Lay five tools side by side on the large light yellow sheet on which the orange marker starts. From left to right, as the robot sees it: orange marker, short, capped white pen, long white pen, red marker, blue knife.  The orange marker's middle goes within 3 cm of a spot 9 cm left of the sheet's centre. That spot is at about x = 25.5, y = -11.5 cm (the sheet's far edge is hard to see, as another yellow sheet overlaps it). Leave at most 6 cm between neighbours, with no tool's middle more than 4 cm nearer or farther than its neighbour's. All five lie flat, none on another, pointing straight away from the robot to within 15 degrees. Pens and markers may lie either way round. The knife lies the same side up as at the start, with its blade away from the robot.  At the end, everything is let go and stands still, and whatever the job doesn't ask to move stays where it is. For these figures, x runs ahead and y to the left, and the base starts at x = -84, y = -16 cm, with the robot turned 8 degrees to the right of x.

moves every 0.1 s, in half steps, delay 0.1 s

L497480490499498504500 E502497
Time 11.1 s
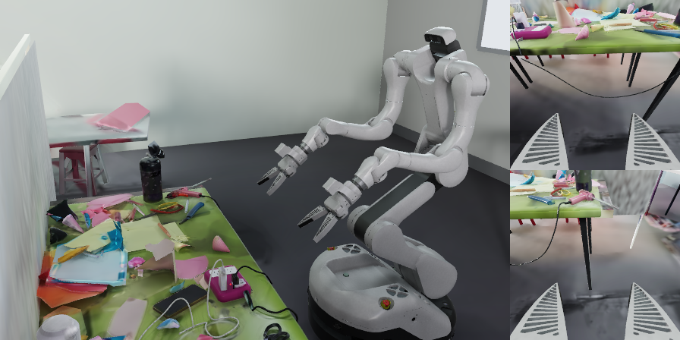C520 R509717773429565473467504594119e648657809 L544714657430565469462504593118e687657700 E500527

L496460482497498508500
L495434466498496512500
L493418459496494516500
L491412461496494516500
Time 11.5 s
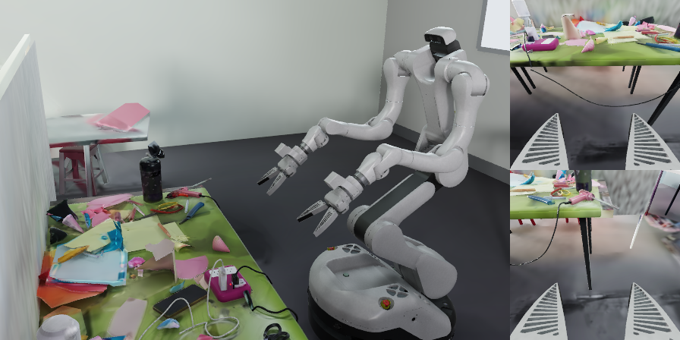C520 R509717773429565473467504594119e648657809 L543704652427559466460503592119e688657700 E500527

L491412461496494516500
L491410459496494516500
L489408460496494518500
L489408460496496518500
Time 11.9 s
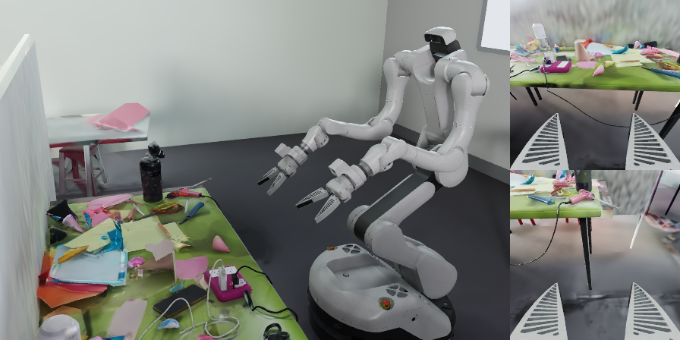C520 R509717773429565473467504594119e648657809 L541686643423550461456501590119e688657699 E500527

L487406459496496518500
L488402457496494518500
L487402459496494518500
L487402459495494520500
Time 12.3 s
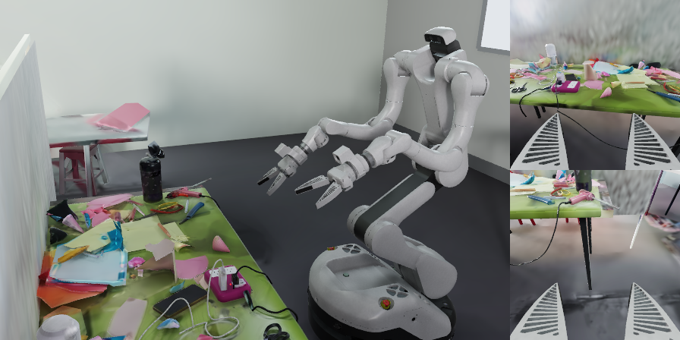C520 R509717773429565473467504594119e648657809 L540668634419540457452499588119e687656698 E500527

L487402459497494520500
L487402459498496518500
L487400459496496518500
L487400459496494518500
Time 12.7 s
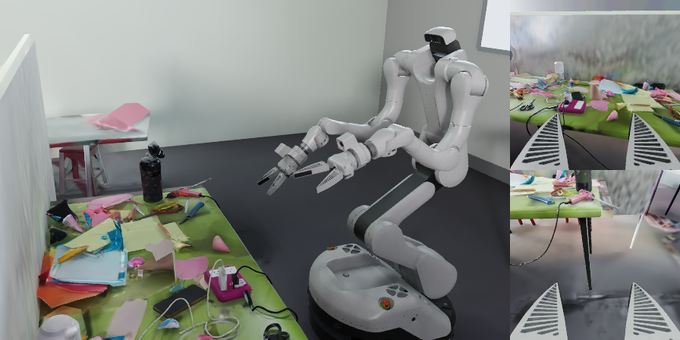C520 R509717773429565473467504594119e648657809 L538650626417529452449495586119e683655696 E500527

L487400459495494520500
L488400457495494520500
L490406458496494518500
L494440476499498510500
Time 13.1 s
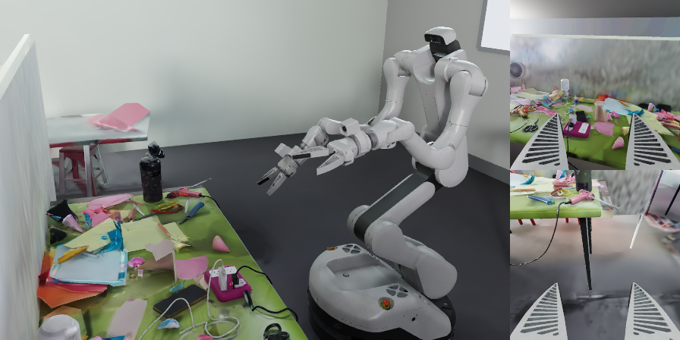C520 R509717773429565473467504594119e648657809 L535631617416517448446492584119e679653694 E500527

L496476492
hold
hold
hold
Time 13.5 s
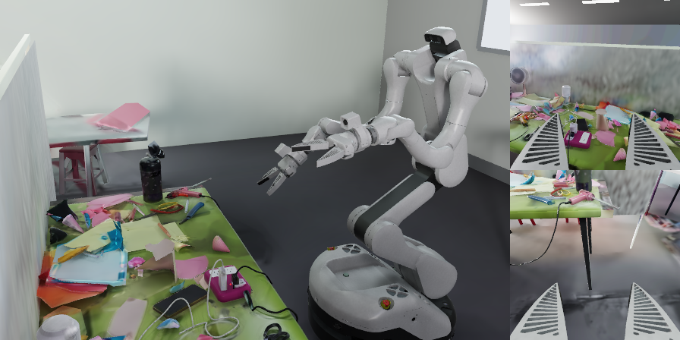C520 R509717773429565473467504594119e648657809 L535625615416514447446491584119e676652692 E500527

R498492489499498502500e498500499
R493472459497494503500e491498497
R486444414493486508500e479494493
R482412377490478511500e470490489
R484382342486470514500e459486485
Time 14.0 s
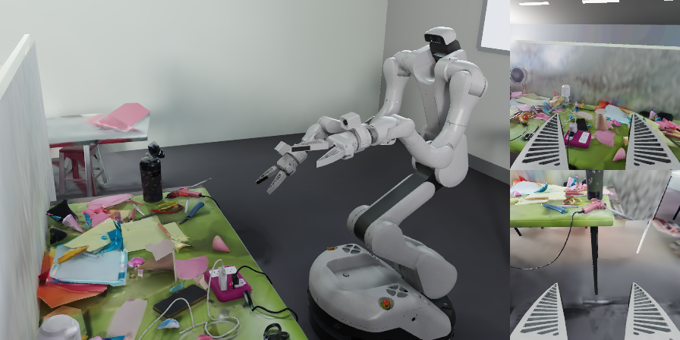C520 R508710761430562465460505591119e645656808 L535626615416514448446491584119e676652692 E500527

R496358314487464519500e450482484
R516340293486458521500e445478482
R541324283487452523500e437472482
R570318281489448524500e430466481
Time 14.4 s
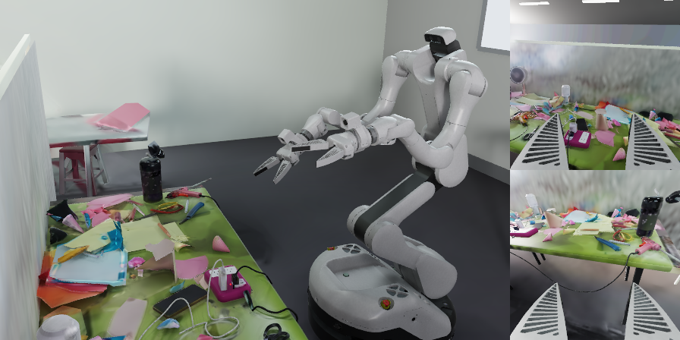C520 R510683721437549441435507576119e635652805 L535626615416514448446491584119e676652692 E500527

R599324287493444525500e428460483
R629340304499442527500e425454484
R656366326503440527500e422448487
R673396356510440525500e421440489
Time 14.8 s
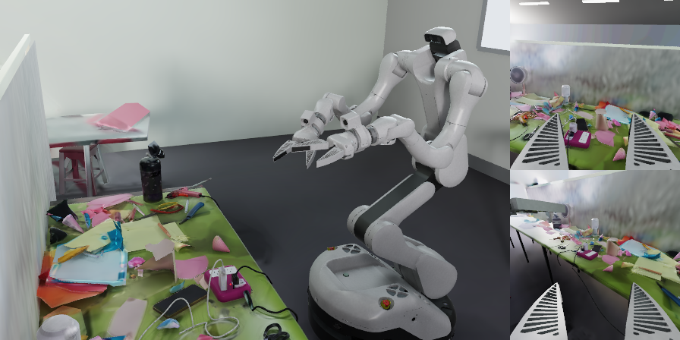C520 R534652677460539417409497542119e621644801 L535626615416514448446491584119e676652692 E500527

R679434390517442525500e422434491
R677476427523444525500e422430498
R658516467530448523500e425424503
R631548507534452523500e428418506
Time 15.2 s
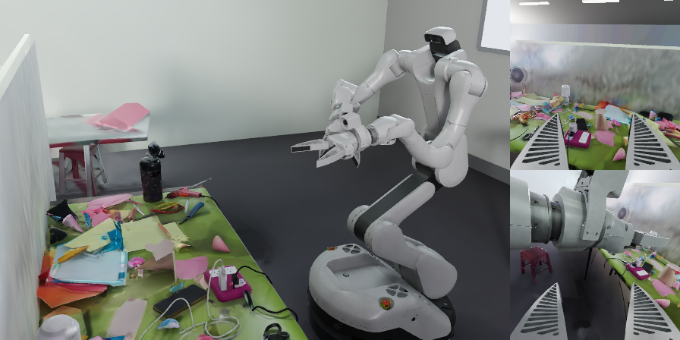C520 R573645656492548412402480498119e607632800 L535626615416514448446491584119e676652692 E500527

R600574542539458520500e432412512
R566590572545466518500e436408513
R526592599545474518500e443404518
R491594626547482517500e449404524
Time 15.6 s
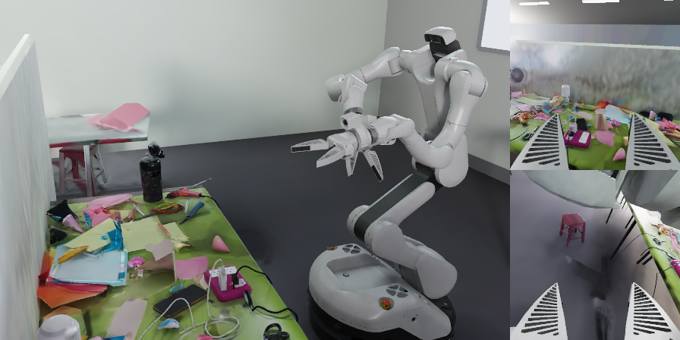C520 R594664666509572432411475462119e594615802 L535626615416514448446491584119e676652692 E500527

R463584644548488513500e456402527
R443570654547494511500e464402530
R426552658543502511500e471404534
R421534661540506508500e476408536
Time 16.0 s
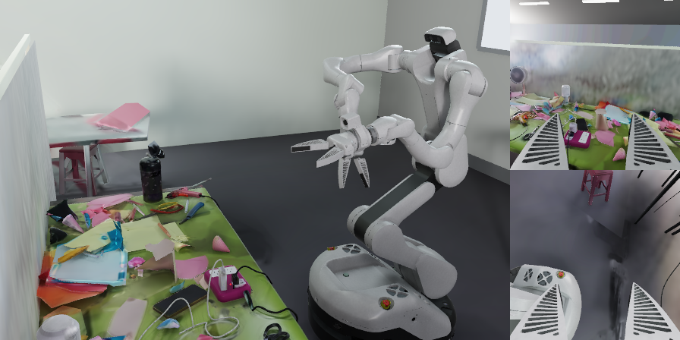C520 R588683697508592462416486448119e586597808 L535626615416514448446491584119e676652692 E500527

R423516657536510506500e483414536
R425502645532512505500e490422535
R433494633528514504500e495430532
R443488618523514502500e498438529
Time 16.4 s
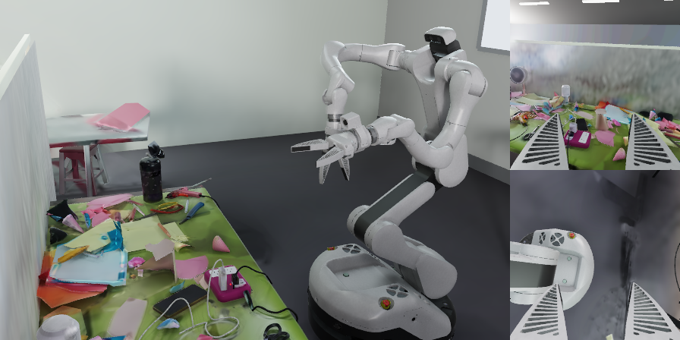C520 R575688730504599487413497451119e582581815 L535626615416514448446491584119e676652692 E500527

R452484600518514502500e501446528
R464482576514512503500e503458522
R476486555510508501500e503470516
R489492536506504500500e502482511
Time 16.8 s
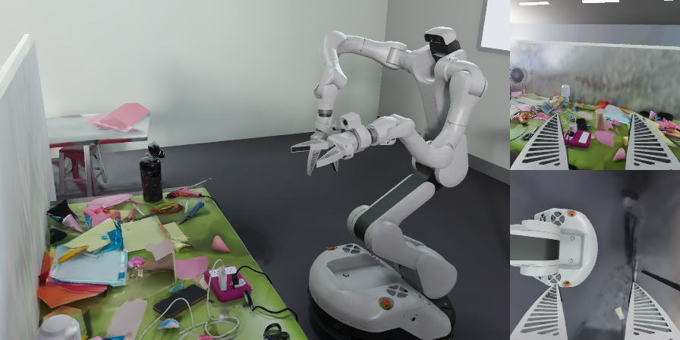C520 R566685749502600499409501459119e582571819 L535626615416514448446491584119e676652692 E500527

R497496514e502492507
R504500506
R505502504
R505502504
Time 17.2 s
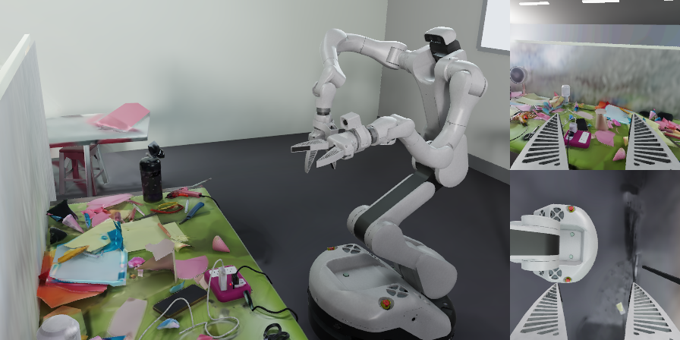C520 R565684751501600501408502460119e582569820 L535626615416514448446491584118e676652692 E500527

R505502504
R505502504
R503502503
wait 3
B505501500
B510501500
B515502501
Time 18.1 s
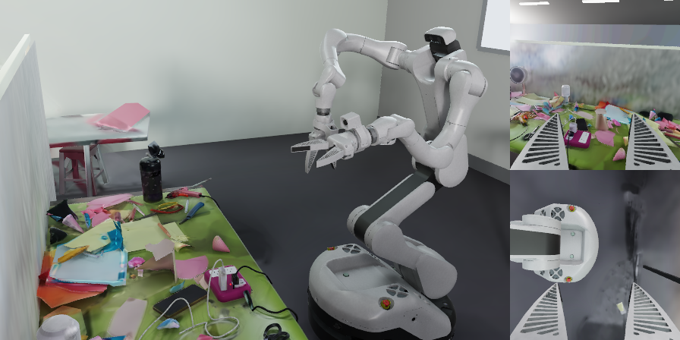C520 R565684752502600501408502461119e582569820 L535626615416514448446491584118e676652692 E500527

B518503501
B520504501
B521504501
B521505501
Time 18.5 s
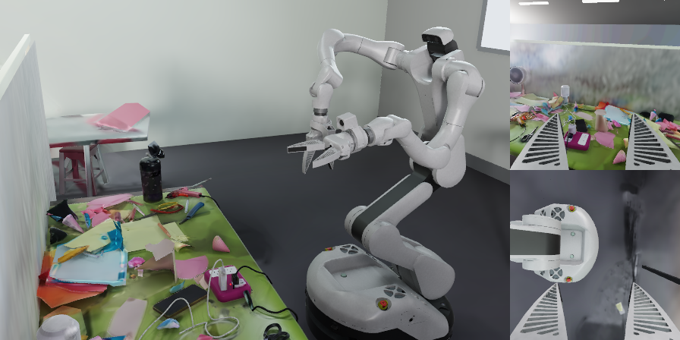C520 R562684750502600501408502460119e579569819 L531626613416514448446491584118e673652691 E500527

B521505502
B521505502
B521505502
B521505502
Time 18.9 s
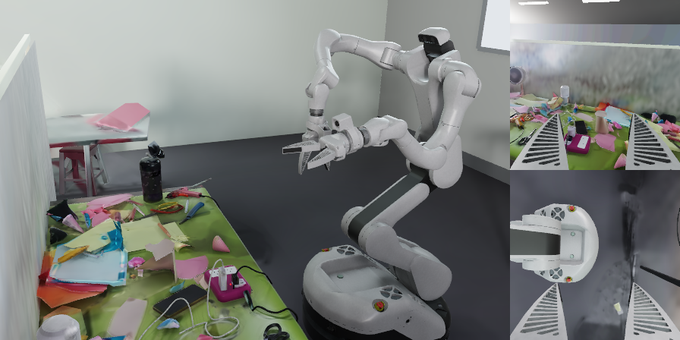C520 R557684748502600501408502460119e574569817 L527626611416514447446491584118e669652689 E500527

B521505502
B521505502
B521505502
B521505502
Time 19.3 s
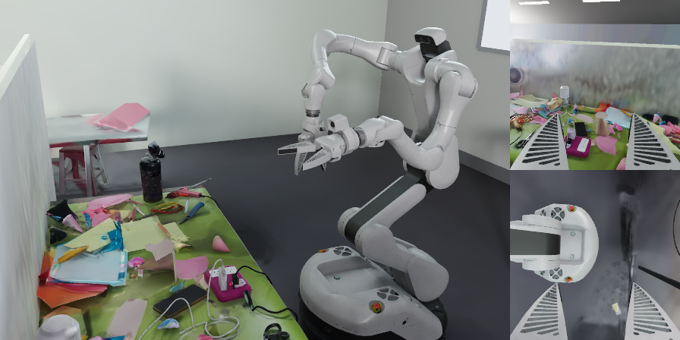C520 R553684745502600501408502460119e570569814 L523626608416514447446491583118e665652686 E500527

B521505502
B521505501
B521505501
B521505502
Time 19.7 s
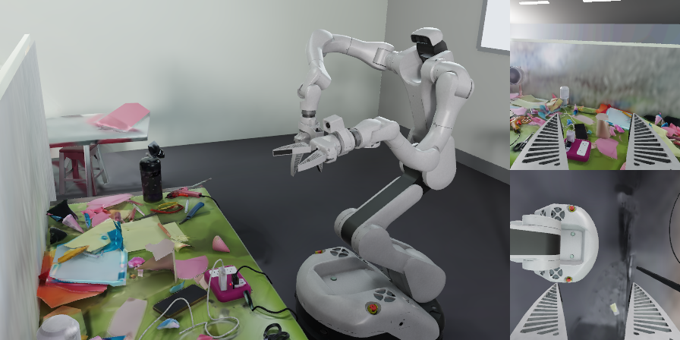C520 R549684743502600501409502460119e565569811 L520626606416514447445491583118e661652684 E500527

B521505502
B521505502
B521505502
B521505502
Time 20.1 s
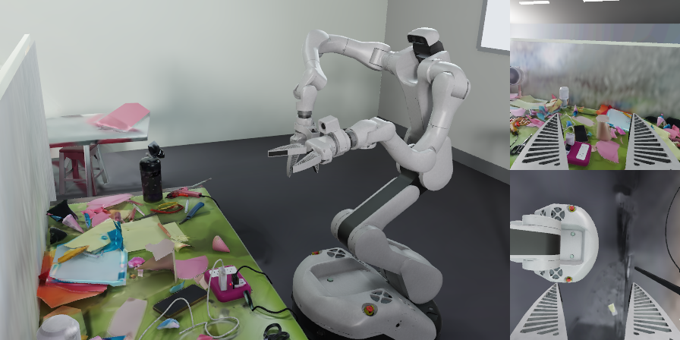C520 R545684740502600501409502459119e561569809 L516626603417514447445491583118e656652682 E500527

B521505502
B521505502
B521505502
B521505502
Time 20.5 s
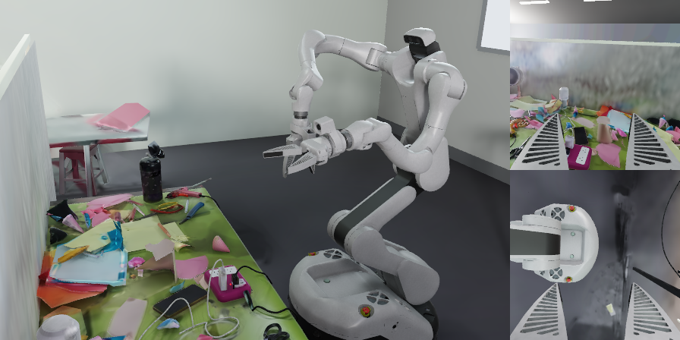C520 R540684738502600501409502459119e556569806 L512626600417514446445491583118e652652680 E500527

B521505501
B521505501
B521505502
B521505502
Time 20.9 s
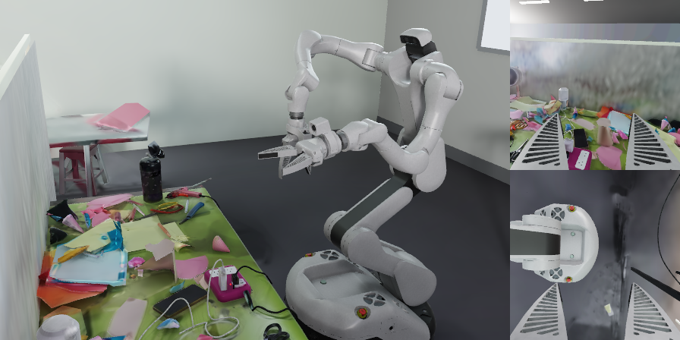C520 R536684735502600501409502459119e552569804 L508626597417514446445491583118e648652677 E500527

B521505502
B521505502
B521505502
B522505502
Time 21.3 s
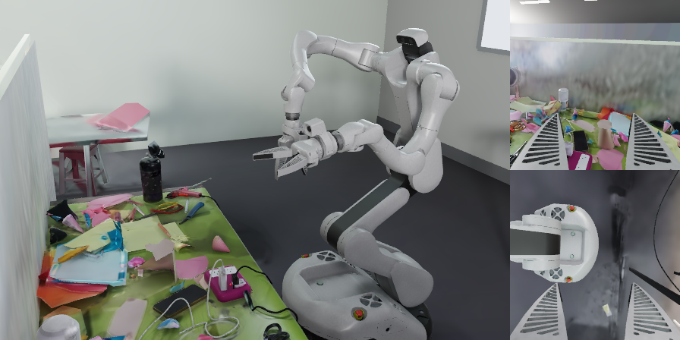C520 R532684732502600501409502459119e548569801 L504626595417514446444491583118e644652675 E500527

B522505502
B522506502
B521506501
B521505501
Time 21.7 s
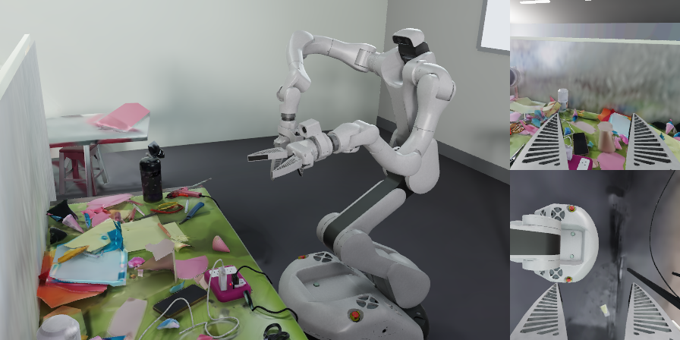C520 R528684730502600501409502458119e543569799 L500626592417514446444491582118e640652673 E500527

B521505502
B521505502
B521505502
B521505502
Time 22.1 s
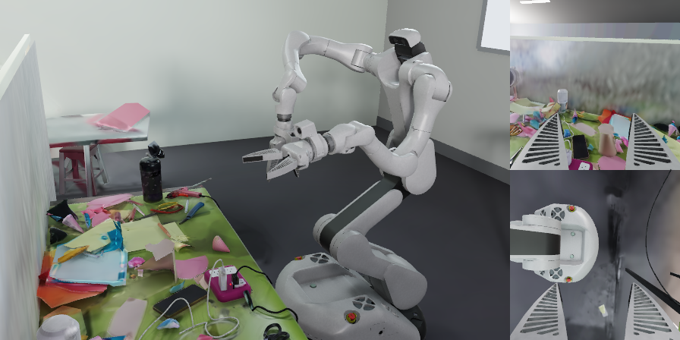C520 R523684727502600501409502458119e539569796 L497626589417514445444491582118e636652670 E500527

B521505502
B521505502
B521505502
B521505502
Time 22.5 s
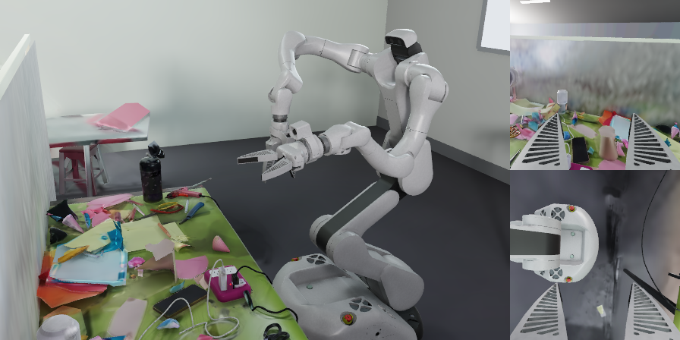C520 R519684724502600501409502458119e534569793 L493626586418514445444491582118e632652668 E500527

B521505501
B521505501
B521505502
B521505502
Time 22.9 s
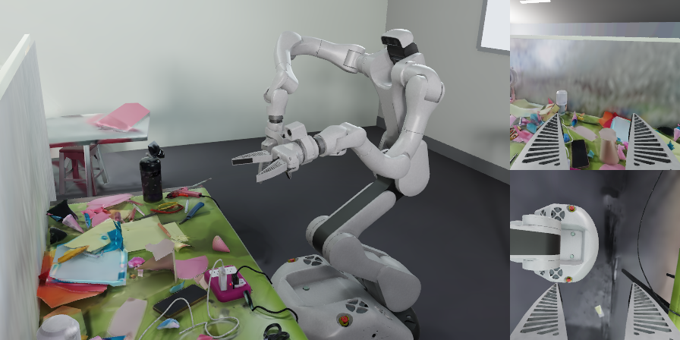C520 R515684722502600501409502458119e530569791 L489626584418514445444491582118e628652665 E500527

B521505502
B521505502
B521505502
B521505502
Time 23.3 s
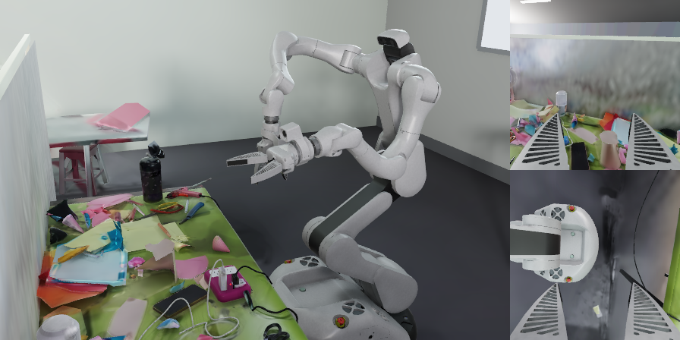C520 R511684719502600501410502457119e526569788 L485626581418514445443491582118e624652663 E500527

B521505502
B521505502
B521505502
B521505501
